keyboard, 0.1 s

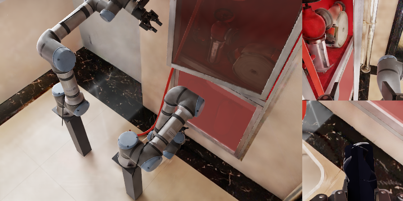R 223 1920 1083, 13 90 42, 99 -13 -4, 36. L 42 1070 1353, 79 47 -40, -45 0 -89, 66. Camera 2253, 0 79 61, 100 0 0

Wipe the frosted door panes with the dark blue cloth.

R> a32 f6 w7 k2 q5 x36 L> x1
